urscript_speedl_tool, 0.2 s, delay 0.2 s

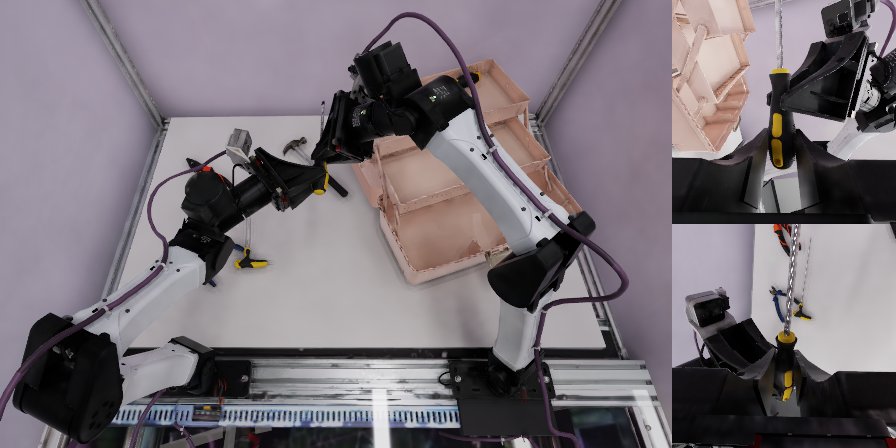R -36 528 460, -65 65 39, 74 65 15, 21. L -46 539 420, 79 -7 60, 5 -98 -19, 29. Camera 858, -2 86 51, 100 2 0

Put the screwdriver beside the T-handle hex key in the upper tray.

speedl(in_tool([0.000, 0.000, 0.000, 0.00, 0.00, 0.00]), a=5) # right
rq_move(255) # right
speedl(in_tool([0.002, -0.010, 0.002, 0.05, -0.01, -0.01]), a=5) # left
rq_move(103) # left
